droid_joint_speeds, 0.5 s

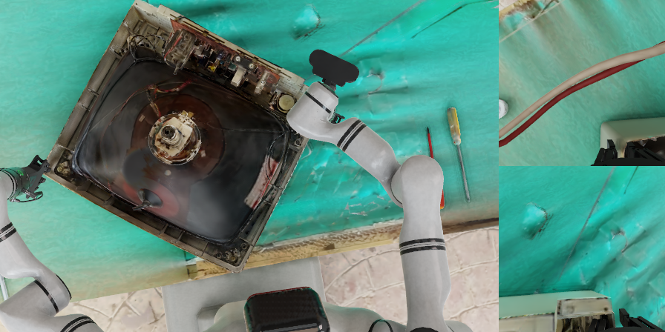R joints 76 96 -138 -44 -111 -84 257, 433 -209 106, 8 -26 -96, -59 -79 17, 21. L joints -37 -87 60 49 144 97 -212, 391 416 111, 15 -13 -98, 79 -58 20, 19. Camera 253 97 1449, 7 -9 -99, -15 -99 8

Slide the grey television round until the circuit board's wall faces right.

[-0.02, -0.02, 0.04, 0.00, 0.02, -0.01, -0.02, 0.73, -0.05, 0.02, -0.02, -0.05, 0.02, 0.01, 0.03, 0.72]
